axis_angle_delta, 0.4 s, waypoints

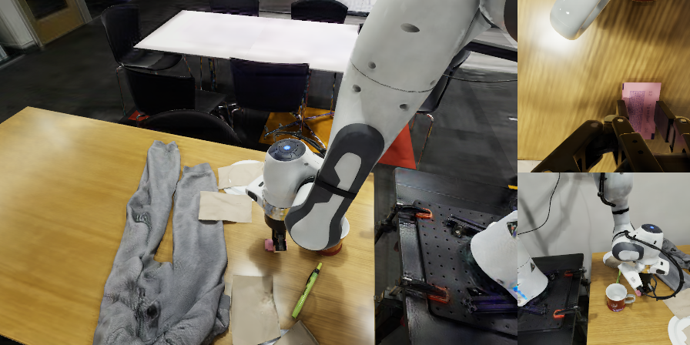R 499 12 15, 0 0 -100, -30 95 0, 33. Camera 453 402 696, 17 -67 -72, -97 -25 1

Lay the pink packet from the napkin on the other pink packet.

position: -0.2 0.0 0.7; rotation: 0.33 -0.47 -0.82 0.2; gripper: 0.0
